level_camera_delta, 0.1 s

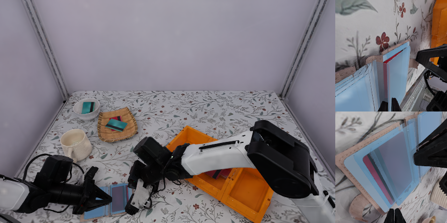R -133 637 376, -68 73 12, -72 -69 12, 0. L -201 646 328, 81 57 14, 56 -82 12, 3. Camera 668, -1 65 76, 100 2 0

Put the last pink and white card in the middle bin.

R500500500500500500500 L499493499502501487497
